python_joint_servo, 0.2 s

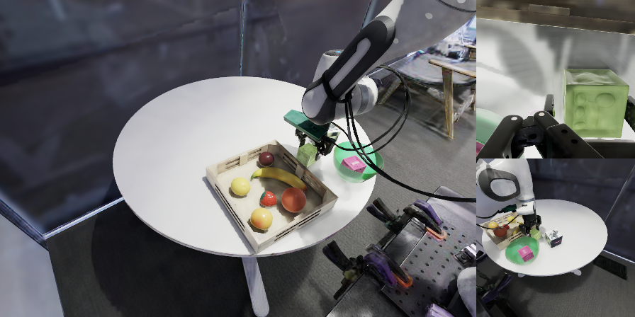R joints 2 34 -9 -125 12 156 76, 542 -82 40, -1 0 -100, 100 -2 -1, 71. Camera 217 496 613, 55 -44 -70, -61 -79 2
arm.servo_j([0.035, 0.585, -0.157, -2.173, 0.210, 2.730, 1.320])
arm.gripper.move(0.071)

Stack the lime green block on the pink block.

arm.servo_j([0.027, 0.601, -0.148, -2.161, 0.221, 2.740, 1.309])
